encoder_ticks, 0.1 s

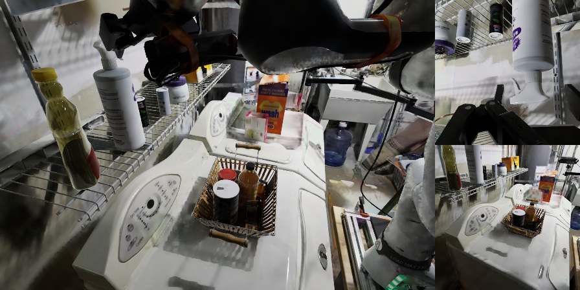R joints -9 10 42 -73 -59 105 65, 689 151 574, 70 -45 -55, 53 85 -3, 66. Camera 412 538 650, 24 -80 -54, -96 -29 0
1946,2158,2521,1217,1382,3245,2792,66

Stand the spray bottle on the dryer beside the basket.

2026,2291,2513,1370,1294,3176,2807,66
